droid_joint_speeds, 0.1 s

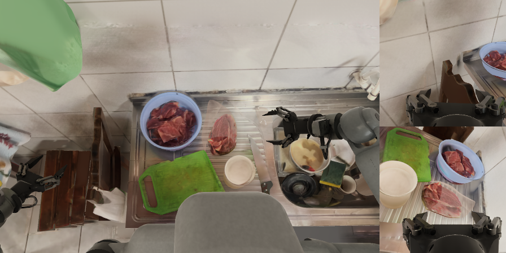R joints 38 -3 -68 111 31 4 -66, 409 -249 209, 24 62 -75, 90 16 41, 89. L joints 135 -49 -113 -123 -52 34 48, 295 455 233, 75 -30 -59, -37 -93 0, 89. Camera 61 17 1166, 35 0 -94, -1 -100 0

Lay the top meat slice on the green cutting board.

[0.27, 1.02, -0.41, -0.29, -0.39, 0.60, -0.36, 0.00, 0.00, 0.00, 0.00, 0.00, 0.00, 0.00, 0.00, 0.00]
